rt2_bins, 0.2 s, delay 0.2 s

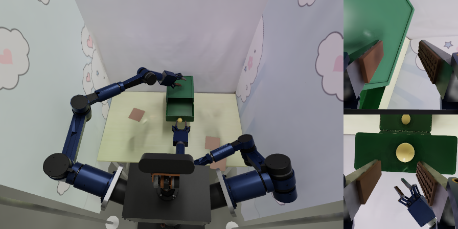R 408 -49 220, 93 -2 -36, 1 100 -2, 46. L 679 -48 286, 38 -66 -64, 32 -56 77, 45. Camera -187 -29 1282, 52 3 -85, 4 -100 -1

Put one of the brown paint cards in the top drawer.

0 130 120 133 123 129 123 102 128 128 128 128 128 128 103
